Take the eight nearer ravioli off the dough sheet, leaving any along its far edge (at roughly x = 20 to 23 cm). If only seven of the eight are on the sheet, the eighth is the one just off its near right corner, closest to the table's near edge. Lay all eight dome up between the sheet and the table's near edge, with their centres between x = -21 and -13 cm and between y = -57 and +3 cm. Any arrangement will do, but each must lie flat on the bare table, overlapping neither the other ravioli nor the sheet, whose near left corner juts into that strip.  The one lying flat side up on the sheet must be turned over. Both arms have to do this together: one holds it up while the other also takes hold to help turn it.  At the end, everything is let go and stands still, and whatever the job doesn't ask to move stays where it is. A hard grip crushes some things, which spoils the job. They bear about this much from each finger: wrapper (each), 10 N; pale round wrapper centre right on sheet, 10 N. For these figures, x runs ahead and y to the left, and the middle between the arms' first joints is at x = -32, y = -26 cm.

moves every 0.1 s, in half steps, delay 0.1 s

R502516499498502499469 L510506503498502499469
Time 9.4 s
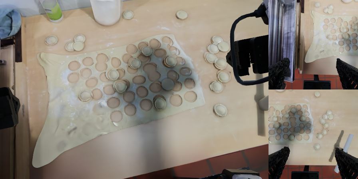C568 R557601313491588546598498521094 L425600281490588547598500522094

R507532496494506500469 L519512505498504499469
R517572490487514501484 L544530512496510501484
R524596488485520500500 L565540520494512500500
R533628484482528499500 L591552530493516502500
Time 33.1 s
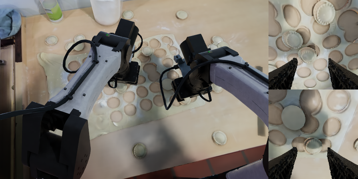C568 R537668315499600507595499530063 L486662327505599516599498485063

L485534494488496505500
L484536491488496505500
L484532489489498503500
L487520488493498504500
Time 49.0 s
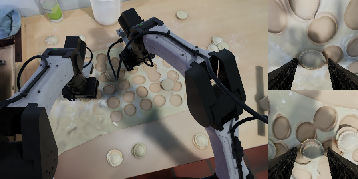C568 R494674349489597520585499552063 L452673315500600501600500497063

R506508493497500497479 L500506494498498501484
R505508495497500497489 L502506494498500501491
R505506495 L502506494
R505506495 L501506496
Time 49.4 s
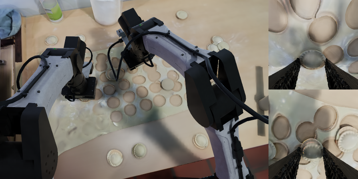C568 R494674349489597520585499552046 L452673315500600500600500497050

R505506495 L501506496
R505494495497500497507 L501494496498500501507
R505482495 L501482496
R505456495 L500454494
R506430493 L500428492
R513414477500498500500 L506412471500504500500
R519406462501494502500 L511400460506508500500
R538416423503488503500 L518408422510514501500
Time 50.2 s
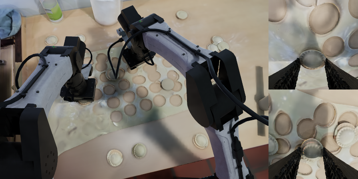C568 R496672346492599515585499552046 L452670310500600494600500497050

R549416397507484506500 L526422391513520499500
R558422375510478509500 L534444364511526499500
R551428375515474513500 L537460361513532499500
R550438366517468515500 L536480369517532498500
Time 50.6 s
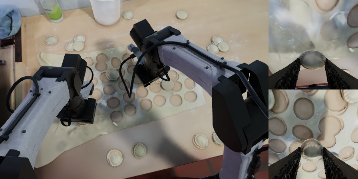C568 R510667323496600509582498557046 L456664284499599490599500489050

R547444360518466517500 L538494380521532498500
R546454357516464519500 L533508405522528496500
R546464357516466519500 L529516425522526496500
R541482368512468518500 L522514465522518496500
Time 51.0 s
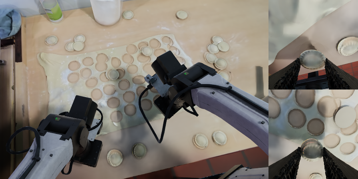C568 R523664296494599510574497567046 L460668259497599490597500475050

R537500375510470517500 L519512491522512496500
R526514397506474514500 L516498519522504494500
R520522412504476514500 L514490531522502494500
R505518443503482513500 L513482537522502494500
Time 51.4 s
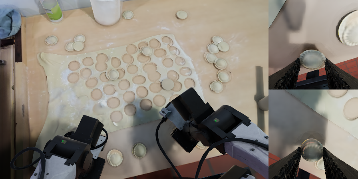C568 R532669277491599512566497575046 L461672253497600491595500470050

R495512467504486514500 L511480534520502495500
R485498487504490514500 L510480530518502495500
R478488496506490516500 L510480530518502495500
R474482505508492517500 L510482525516502496500
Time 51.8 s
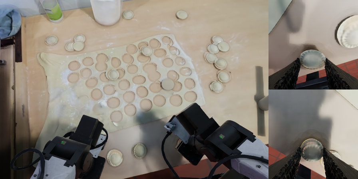C568 R535673272492599509564498577046 L462671255498600495595500470050

R474482505508492517500 L507486521511502497500
R476482506506492516500 L504492516506502500500
R476482506506492516500 L503492513
R478484504506494514500 L503494511
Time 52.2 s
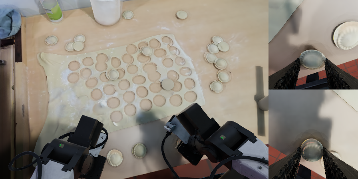C568 R534672272489599511563499578046 L462670256499600498595500470050

R484488504504496509500 L502494509
R491494502503498505500 L499498504
R496498501
hold
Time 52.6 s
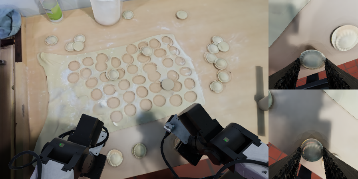C568 R532670273485598512561500579046 L463670257500600499595500469050

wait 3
R499504502 L500504500
R499508502 L500510500
R502514501 L500516500
R504522499 L499522498
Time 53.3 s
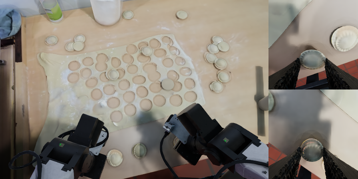C568 R531670273484598513561499579046 L463670258500600501595500469050

R505524497 L498526493
R505522497 L497530489
R502518499497500497514 L494528484493500502514
R505516497497500497509 L493526481493500502514
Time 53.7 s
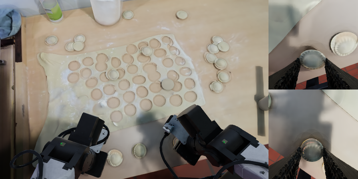C568 R531672273483598514561499579050 L464671260501600503595500469055

R505500497 L493510479493500502508
R505486495 L493496479491500502500
R505460504495504496509 L494468486493500502500
R503434513497506497509 L496440493493498502500
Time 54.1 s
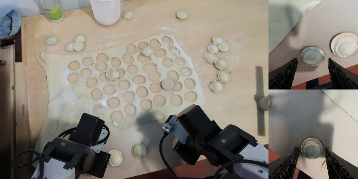C568 R531672274483598514561499579058 L464670260500600502595500469063

R498424545495514495505 L501428525498498501500
R503434565490522491500 L502434544498496501500
R504466599483534487500 L506466574496496501500
R502490619479540486500 L508494598494494500500
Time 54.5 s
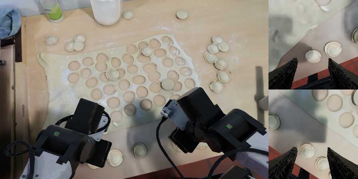C568 R527659286484597516567499574063 L467657271502600509595500470063

R497508638481544486500 L512510628498494499500
R493510654487548488500 L517510654507494498500
R493518654491550489500 L524508677514496496500
R497528645491550487500 L525510687518496495500
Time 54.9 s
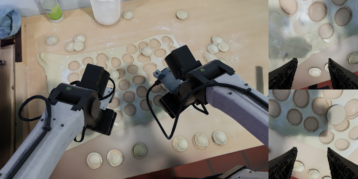C568 R522661310490599510580502559063 L470658295502600509597500474063

R508532614491544487500 L522518683518494497500
R515534589491540487500 L521528672516494496500
R524528548491530487500 L516538645511494497500
R530524521491522487500 L511546625509494496500
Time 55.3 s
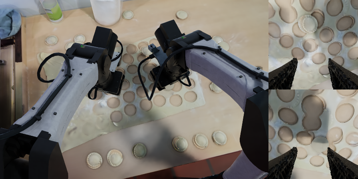C568 R519665327492599510589503546063 L475659324504598520597501476063

R532518503491516487500 L505546588505494497500
R533516501491512487500 L501544565
R533516501491512487500 L496536536
R533516501491510487500 L493530519
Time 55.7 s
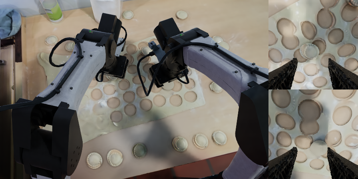C568 R519666328492599510590503544063 L477664336505597523597501477063

R531516500491510487500 L492526508
R531514500493510488500 L490524506
R527512499493508488500 L490524506
R520508495494506492500 L490524506
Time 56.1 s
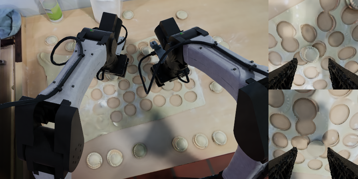C568 R522667328496600508591500541063 L477664337505597523597501477063

R509504496497502495500 L490524506
R503502497 L492522506
L496514505
L501504502
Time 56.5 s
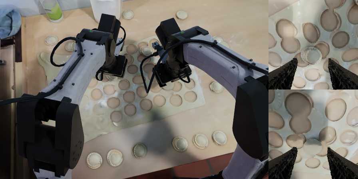C568 R523668328499600507592499540063 L475667337504598521598500479063

L503498503
L504498501
hold
hold
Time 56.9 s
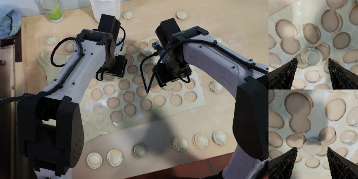C568 R523668328499600507592499540063 L476667337504597522598500479063

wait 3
R501506496498500499500 L501504498
R504512495496500499500 L501510496498500501500
R507524491492502498500 L498522493496500501500
R510534488488502497500 L496534491491500502500
R510538488488502497500 L495542488489500503500
R510534488488502497500 L496544486489500503500
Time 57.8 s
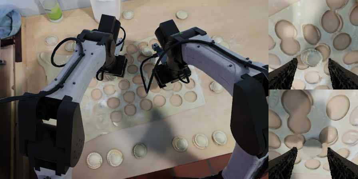C568 R523671327500600503592499540063 L476669337504598521598500479063

R507524490492502498500 L495532488491500502500
R507520491494502498500 L496520491494500500500
R507514491 L496516491
R506514493 L496516491
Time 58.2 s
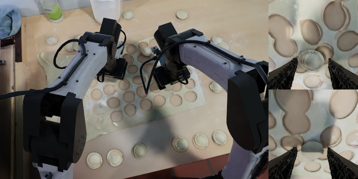C568 R524673327501600501592499540063 L476672337504598519598500479063

R506514493 L496516491
R506512493 L496516491
R506512493 L496516491
R506512493 L496516491
R506512493 L496514491
R505508495 L496510491
R502504499498500499479 L496508493498500501485
R499500502500500500479 L498506493498500501485
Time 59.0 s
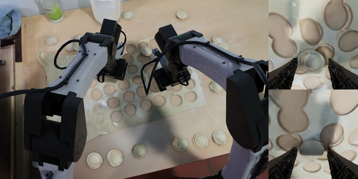C568 R525674325502600499592499539054 L475673337503598518598500479057

R499500502500500500489 L500506492496500501492
L503506490
L503506490
L502506492
R499488502 L500494492
R499478502 L500480494
R498454501501500502500 L500454494
R495432503 L498430491
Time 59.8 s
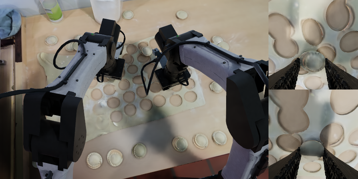C568 R525674325502600499592499539045 L475673336503598517598500480051

R476418497505510520500 L492414475
R458410488509518536500 L487408459
R426414469507528564500 L474418420
R396418455509534588500 L467420395509502498500
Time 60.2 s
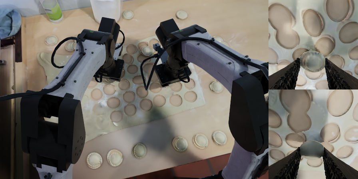C568 R521667325492600501594507532045 L473669329502599511598501480051

R371416441502534613500 L454426375513502497500
R353404440499532631500 L449436378520502495500
R348378433493518639500 L443446370522504496500
R353354424487506644500 L442452364524506496500
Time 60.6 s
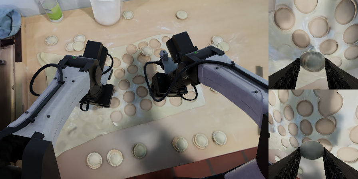C568 R508662310447585501585552510045 L464665300501600506598500481051

R375342411483486634500 L443458362521508498500
R397340399482472626500 L445464362521508498500
R425350402488462604500 L449482370519508497500
R444362403492456587500 L450500372515510498500
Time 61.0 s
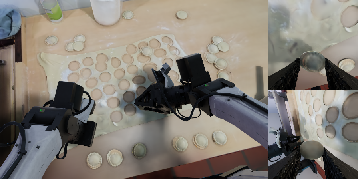C568 R495650297411545493546589496045 L454663274502599512598500482051

R460382427503462563500 L460516389513512499500
R475404447510468546500 L467524402508512500500
R483424464514476533500 L479524432506514500500
R489438472516482525500 L488520455504514501500
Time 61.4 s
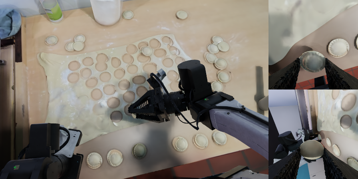C568 R492641292405526483527596494045 L447668256503599515599500483051

R491448473515484521500 L497508482506514500500
R493454473516484519500 L501498498508510500500
R493454473516484517500 L500490508510508501500
R494462478515488514500 L501486513510506501500
